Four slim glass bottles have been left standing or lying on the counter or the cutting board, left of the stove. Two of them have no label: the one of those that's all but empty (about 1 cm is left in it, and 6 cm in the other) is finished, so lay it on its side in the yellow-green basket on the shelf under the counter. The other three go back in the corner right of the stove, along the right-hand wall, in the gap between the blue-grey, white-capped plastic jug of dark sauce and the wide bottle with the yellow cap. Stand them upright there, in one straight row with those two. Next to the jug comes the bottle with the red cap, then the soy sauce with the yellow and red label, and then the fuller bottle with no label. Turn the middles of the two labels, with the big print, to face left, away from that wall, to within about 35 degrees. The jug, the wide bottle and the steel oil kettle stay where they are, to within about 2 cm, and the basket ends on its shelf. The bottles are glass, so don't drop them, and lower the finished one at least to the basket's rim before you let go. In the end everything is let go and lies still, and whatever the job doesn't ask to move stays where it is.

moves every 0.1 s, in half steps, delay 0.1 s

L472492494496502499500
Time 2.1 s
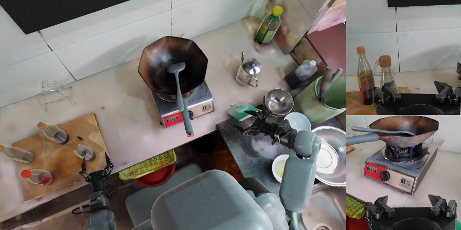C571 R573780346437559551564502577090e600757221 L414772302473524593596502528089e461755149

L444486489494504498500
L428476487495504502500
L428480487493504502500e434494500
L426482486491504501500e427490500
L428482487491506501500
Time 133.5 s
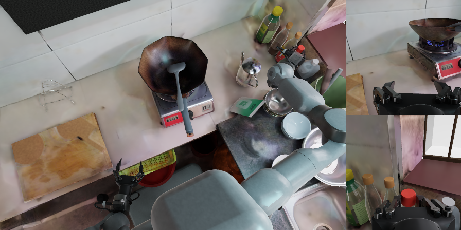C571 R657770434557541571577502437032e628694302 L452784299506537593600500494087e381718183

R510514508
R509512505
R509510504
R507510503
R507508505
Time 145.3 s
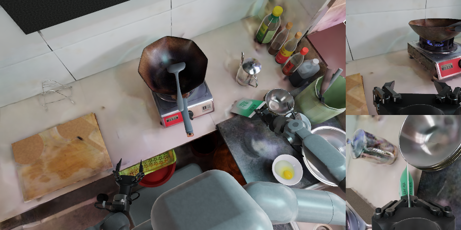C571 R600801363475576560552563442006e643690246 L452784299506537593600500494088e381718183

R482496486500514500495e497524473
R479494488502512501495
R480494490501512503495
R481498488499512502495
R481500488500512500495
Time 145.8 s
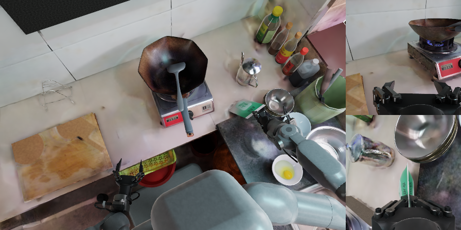C571 R597800361483576563544563436006e642694242 L452784299506537593600500494088e381718183

R479498488500512500495e495530481
R484498492499506502495e494532476
R486496497503506503495
R491498496502508501495
R486500492500508500495
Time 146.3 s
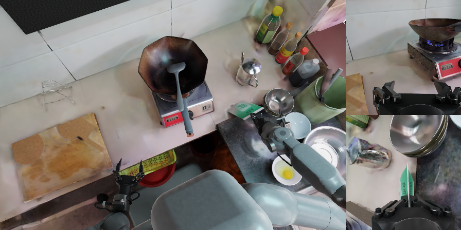C571 R594800358489576564539562432006e641699239 L452784299506537593600500494088e381718183

R488498498e495520490
R486502497501502503495e494524487
R493502497502506501495
R493504497502506501495
R490502498
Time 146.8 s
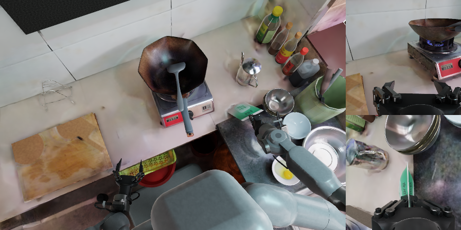C571 R593801357492576564535562430006e641702238 L452784299506537593600500494088e381718183

R494500500
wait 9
R500502500
R500502500500500500534
R500502500500500500534
R503502499498500499527
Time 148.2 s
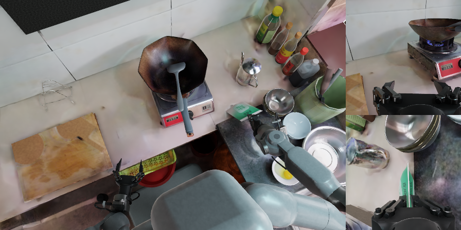C571 R592801357492576565534563430021e641702238 L452784299506537593600500494088e381718183

R503504499498500499509
hold
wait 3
R501486486
R502470473
R504446461e484488430
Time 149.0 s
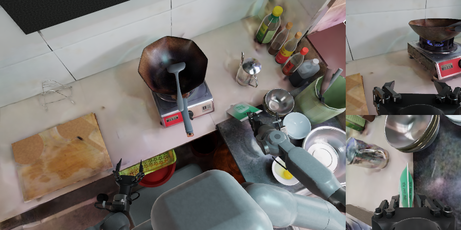C571 R592800355492576564534563430039e640701235 L452784299506537593600500494088e381718183

R509430454e478482412
R512410453503502499531
R512402451503502499531
R509438471503502499522
R510478491501502498506
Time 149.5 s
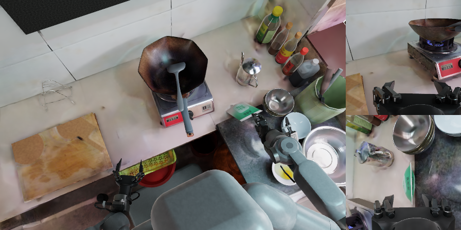C571 R592782344491576564535563431067e635696217 L452784299506537593600500494088e381718183

R505498498
Re498508495
Re498508495
R501496503
hold
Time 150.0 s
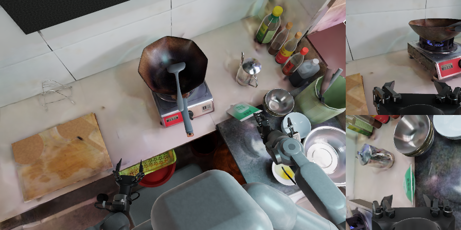C571 R593780344492576564535563430070e634695215 L452784299506537593600500494088e381718183

hold
hold
hold
hold
hold
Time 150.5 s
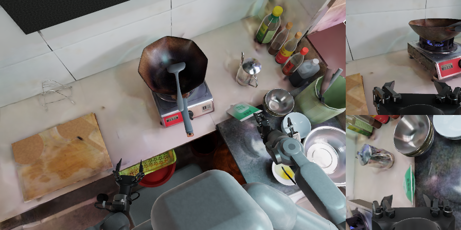C571 R593780344492576564535563430070e634696215 L452784299506537593600500494088e381718183

hold
hold
hold
hold
hold
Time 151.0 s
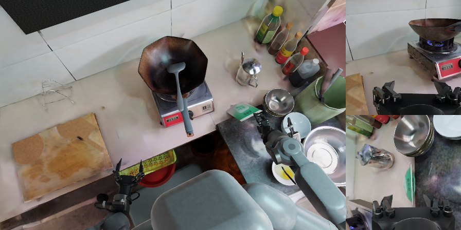C571 R593780344492576564535563430070e634696215 L452784299506537593600500494088e381718183

hold
hold
hold
hold
hold
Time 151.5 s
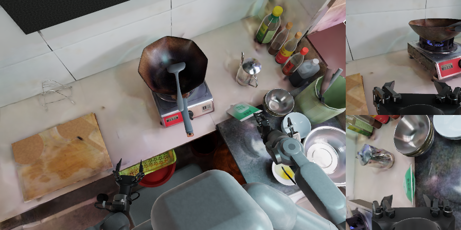C571 R593780344492576564535563430070e634696215 L452784299506537593600500494088e381718183

done
